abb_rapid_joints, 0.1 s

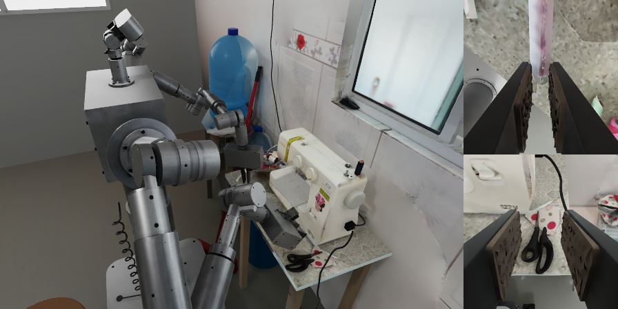R joints 80 -64 -95 -143 15 76 49, 338 -368 177, 73 0 -68, 0 -100 0, 28. L joints 30 98 -30 -90 -48 93 -140, 357 24 65, 11 -5 -99, 74 -66 12, 11. Camera -45 -804 821, 31 77 -56, 93 -38 0
T_ROB_R: MoveAbsJ [80.4,-63.6,-95.0,-142.8,14.5,76.2,49.4], vmax, fine, tool0;
T_ROB_R: g_MoveTo 27.6;
T_ROB_L: MoveAbsJ [30.0,97.8,-30.3,-90.0,-47.5,92.8,-140.3], vmax, fine, tool0;
T_ROB_L: g_MoveTo 11.0;

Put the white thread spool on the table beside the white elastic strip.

T_ROB_R: g_MoveTo 27.2;
T_ROB_L: MoveAbsJ [31.1,99.2,-27.3,-90.2,-43.6,89.9,-139.2], vmax, fine, tool0;
T_ROB_L: g_MoveTo 7.8;
